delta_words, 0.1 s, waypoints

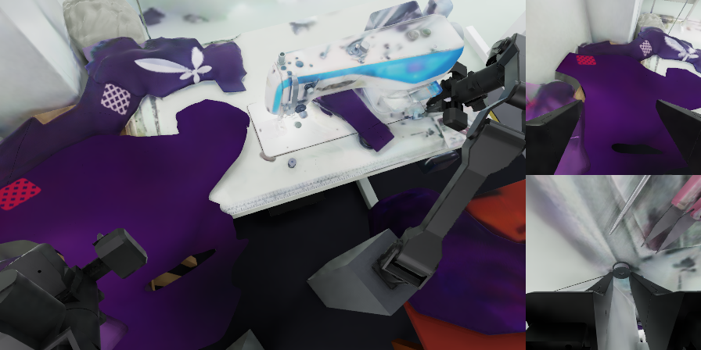R 468 735 498, -40 91 13, -19 6 -98, 17. L -280 478 56, -47 63 62, 79 0 61, 86. Camera 755, 0 93 37, 100 0 0

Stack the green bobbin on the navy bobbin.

R right 4 up 7 near 4 tipaway 0 close 4 L right 0 tipaway 0
